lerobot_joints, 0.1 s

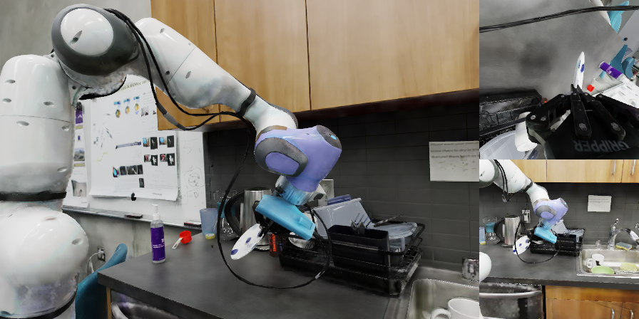R joints -6 4 -27 -124 46 108 -76, 499 -128 165, 20 65 -73, -41 73 54, 4. Camera -170 -551 387, 81 59 -2, 59 -81 -5
{"j1.pos": -5.6, "j2.pos": 4.2, "j3.pos": -26.8, "j4.pos": -123.7, "j5.pos": 45.6, "j6.pos": 107.6, "j7.pos": -75.9, "grip.pos": 4}

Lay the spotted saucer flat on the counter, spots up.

{"j1.pos": -6.6, "j2.pos": 7.5, "j3.pos": -27.3, "j4.pos": -125.4, "j5.pos": 50.7, "j6.pos": 103.7, "j7.pos": -67.7, "grip.pos": 0}
